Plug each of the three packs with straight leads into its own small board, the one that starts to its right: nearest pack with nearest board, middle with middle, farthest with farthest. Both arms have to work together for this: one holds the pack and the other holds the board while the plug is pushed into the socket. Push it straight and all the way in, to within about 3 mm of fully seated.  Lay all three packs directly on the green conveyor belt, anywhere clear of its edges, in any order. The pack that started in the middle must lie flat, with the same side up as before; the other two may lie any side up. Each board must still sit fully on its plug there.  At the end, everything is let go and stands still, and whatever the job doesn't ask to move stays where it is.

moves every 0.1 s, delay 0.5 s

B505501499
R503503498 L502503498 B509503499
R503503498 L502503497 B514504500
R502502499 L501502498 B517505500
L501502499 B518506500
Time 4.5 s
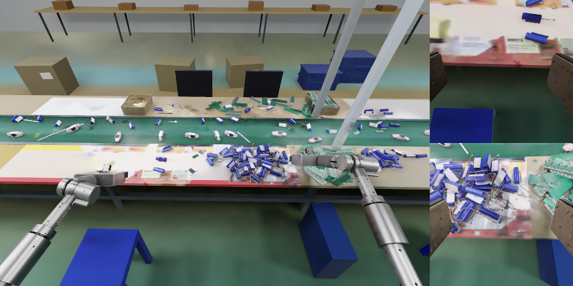C541 R596664414497568573600503501078e604625269 L391673398502568573600498499078e384626252 E500541

L501502499 B518506500
L501502499 B517507500
B517507500
B517506500
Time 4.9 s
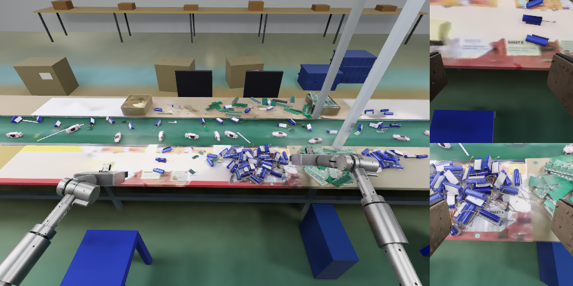C541 R597668414497568573600503500078e605629268 L392677399502568573600499499078e385631252 E500541

B518506500
B518506500
B518506500
B518506500
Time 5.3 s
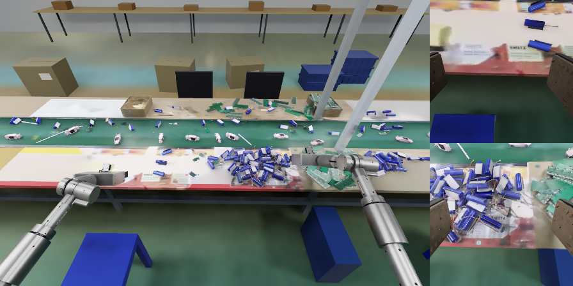C541 R597667416497568573600503501078e607628270 L392676398501568573600499500078e386629251 E500541

B517506500
B517506500
B517506500
B517506500
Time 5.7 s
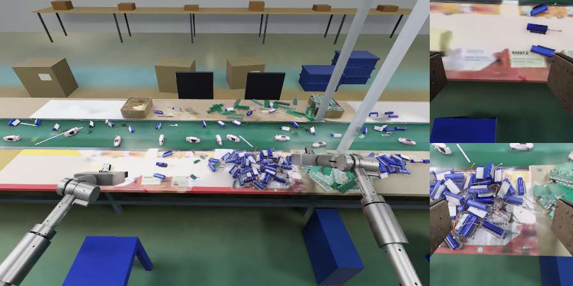C541 R598667414497568573600503501078e606628268 L393676399502568573600499499078e386630252 E500541

B518506500
B518507500
B518507500
B518507500
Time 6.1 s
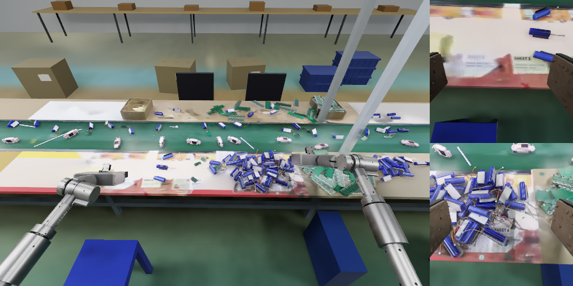C541 R600670412497568573600503501078e609631266 L395679396501568573600499500078e388633249 E500541

B518506500
B517506500
B517506500
B517506500
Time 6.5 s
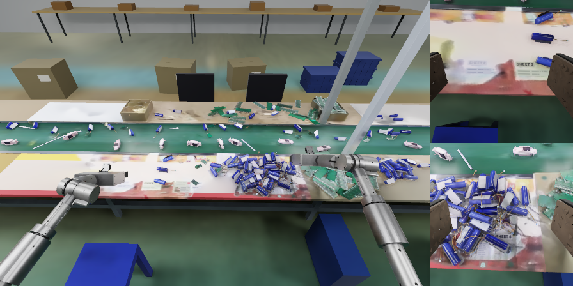C541 R598666416497568573600503501078e607627270 L393675399501568573600499500078e386629253 E500541

B517506500
B518506500
B518506500
B518506500
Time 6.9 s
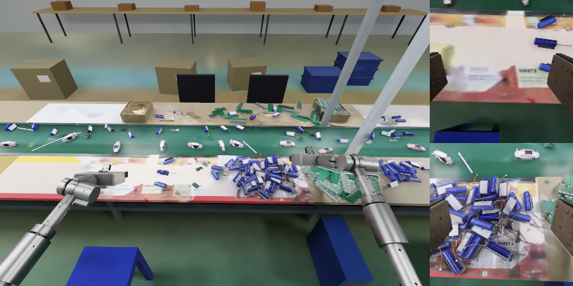C542 R597670416497568573600503501078e607631270 L393679399501568573600499500078e386632252 E500541

B518506500
B517506500
B517506500
B517507500
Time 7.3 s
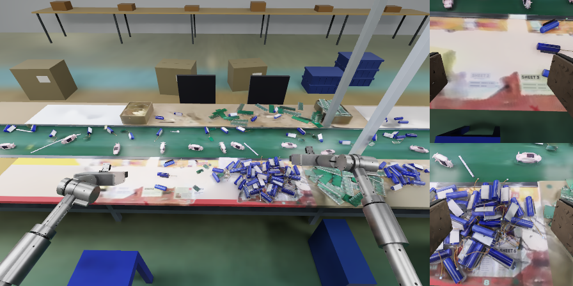C541 R599667415497568573600503501078e608628269 L394676398501568573600499500078e388630251 E500541

B518507500
B518507500
B518506500
B518506500
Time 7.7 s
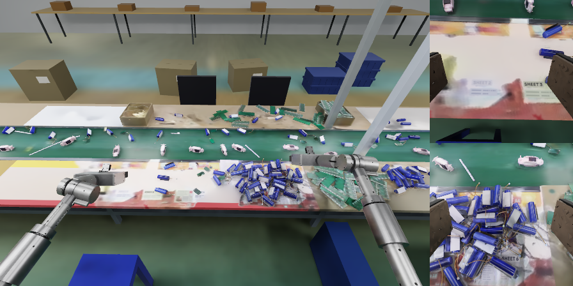C541 R597663416495568573600503503078e610624270 L393672394499568573600499502078e390626247 E500541

B517506500
B517506500
B517506500
B518506500
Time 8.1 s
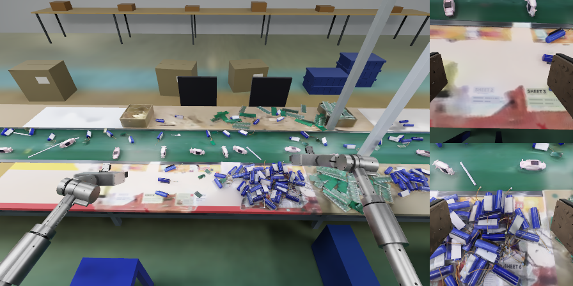C540 R597664417497568573600503501078e607625271 L393673400501568573600499500078e387627253 E500541

B518506500
B518506500
B517506500
B517506500
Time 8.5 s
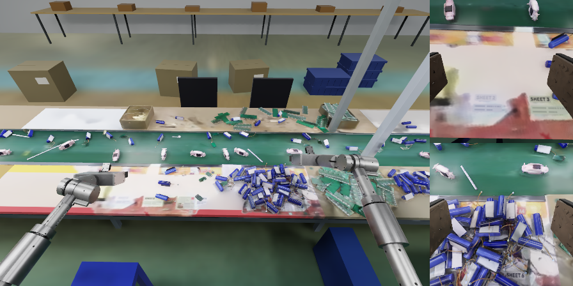C540 R598664417497568573600503501078e607625271 L393673400501568573600499500078e387626254 E500541

B517506500
B518506500
B518507500
B518507500
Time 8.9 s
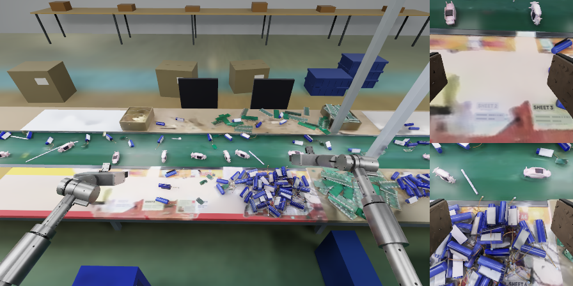C541 R599665416497568573600503501078e609626270 L394674399501568573600499500078e388627252 E500541

B518507500
B517506500
B517506500
B517506500
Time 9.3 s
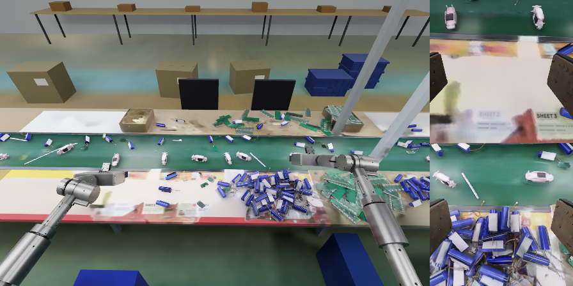C541 R597662414498568573600503500078e605623268 L393671399502568573600499499078e385624253 E500541

B517506500
B518506500
B518506500
B518506500
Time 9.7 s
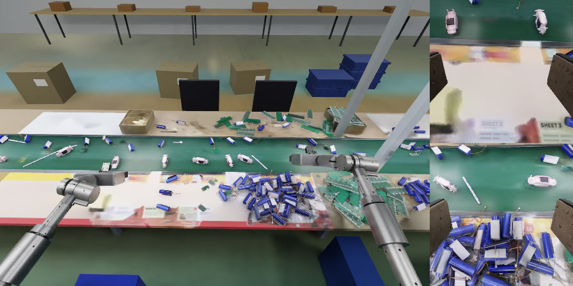C541 R596667415497568573600503501078e605628269 L391676399501568573600499499078e384630252 E500541

B518506500
B517506500
B517506500
B517506500
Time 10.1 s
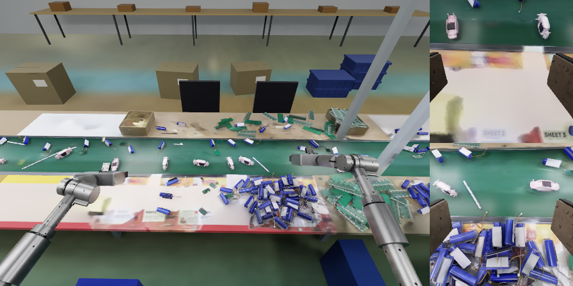C541 R596667417497568573600503501078e605628271 L391676401501568573600499500078e385629254 E500541

B518506500
B518507500
B518507500
B518507500
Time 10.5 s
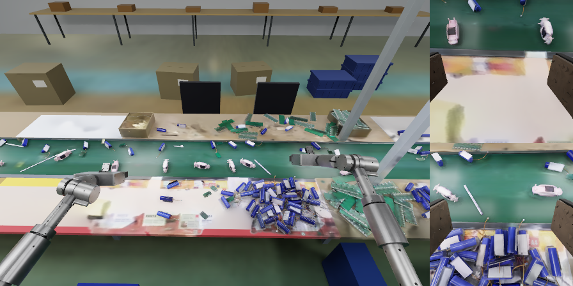C541 R598667414497568573600503501078e608628268 L394676397501568573600499500078e388629250 E500541

B517506500
B517506500
B517506500
B517506500
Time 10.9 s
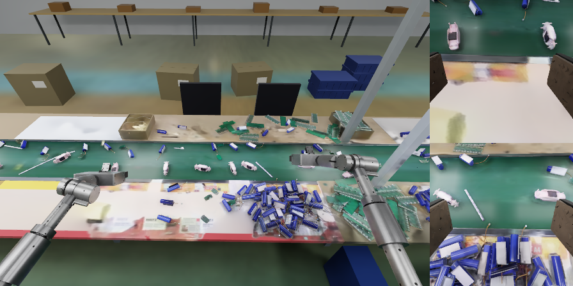C541 R598664417496568573600503503078e610625271 L394673397500568573600499502078e390626250 E500541

B518506500
B518506500
B518506500
B518506500
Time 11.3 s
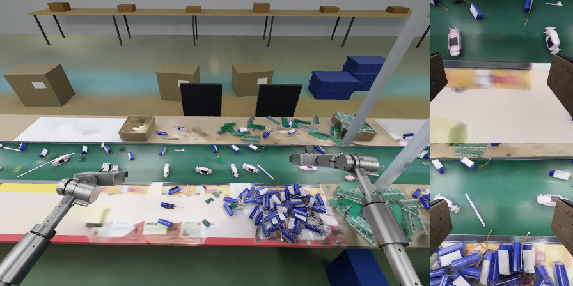C541 R598666412499568573600503499078e604627266 L393675399503568573600499498078e383628253 E500541

B517506500
B517506500
B517506500
B518507500
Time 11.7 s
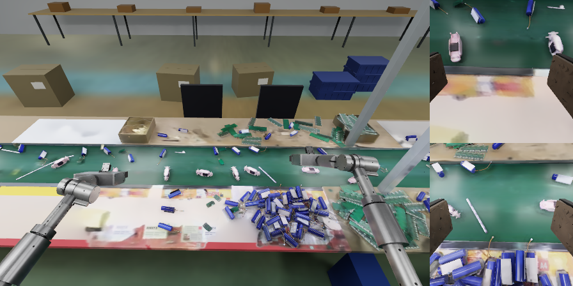C541 R592665412496568573600503502078e603626266 L388674394501568573600499500078e382627247 E500541

B518507500
B518507500
B518506500
B517506500
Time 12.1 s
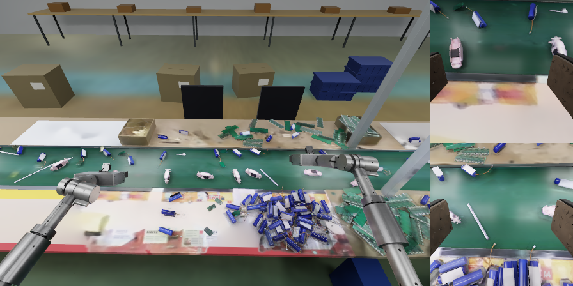C541 R596666414498568573600503500078e603627268 L391675399502568573600499499078e383628253 E500541

B517506500
B517506500
B517506500
B518506500
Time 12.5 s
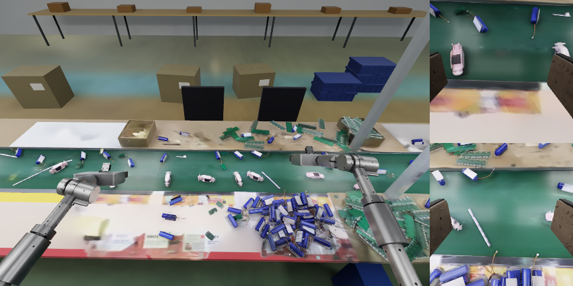C541 R597663419497568573600503502078e607624273 L393672401501568573600499500078e387625254 E500541

B518506500
B518506500
B518506500
B517506500
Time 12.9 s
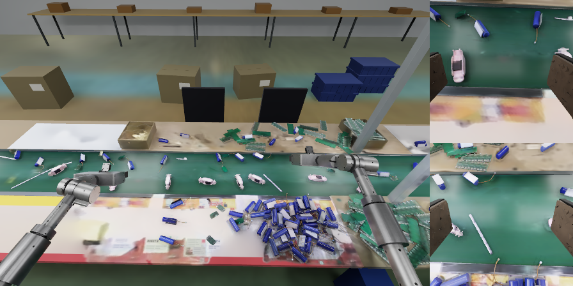C541 R596665414497568573600503501078e606626268 L392674396501568573600499500078e386627250 E500541

B517506500
B517507500
B518507500
B518507500
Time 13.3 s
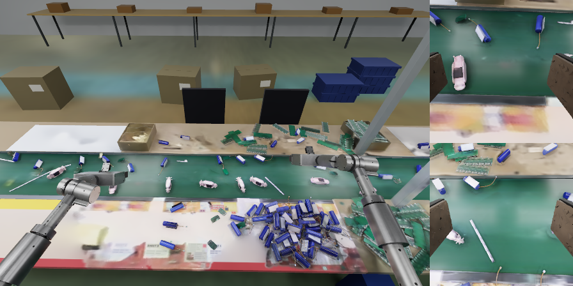C541 R599666416498568573600503500078e606627270 L394675401502568573600499499078e386629254 E500541

B518506500
B518506500
B518506500
B518506500
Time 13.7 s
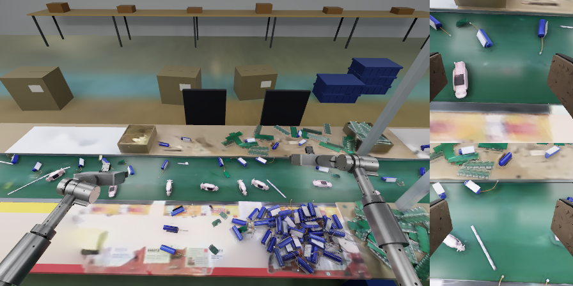C541 R596669417497568573600503501078e605630271 L391678400501568573600499500078e385631253 E500541

B518506500
B517507500
B517507500
B517507500
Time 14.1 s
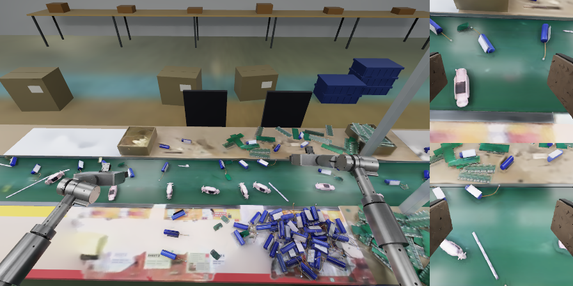C541 R598665417497568573600503501078e608626271 L394674400501568573600499500078e388628253 E500541

B518506500
B518506500
B518506499
B518506499
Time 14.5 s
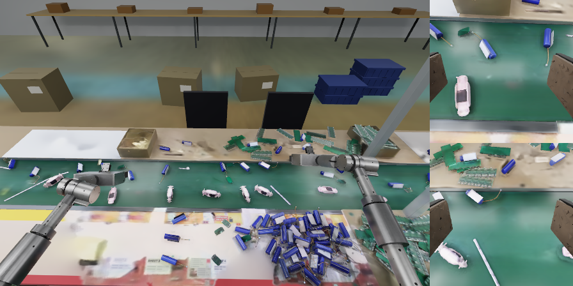C541 R598666412497568573600503502078e608627266 L393675394501568573600499500078e388628247 E500541

B517507500
B517507500
B517507500
B518506500
